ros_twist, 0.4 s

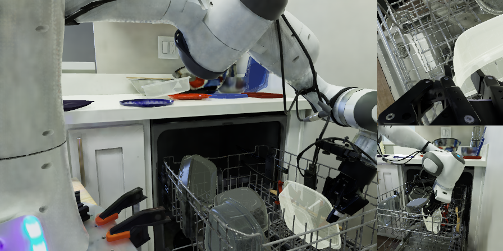R 630 -102 -261, -39 23 -89, 62 78 -7, 31. Camera 2 -328 93, 59 78 -20, 80 -60 0

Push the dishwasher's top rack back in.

twist: {linear: {x: 0.033, y: -0.021, z: 0.083}, angular: {x: 0.00, y: 0.00, z: 0.00}}
gripper: {position: 0.032}
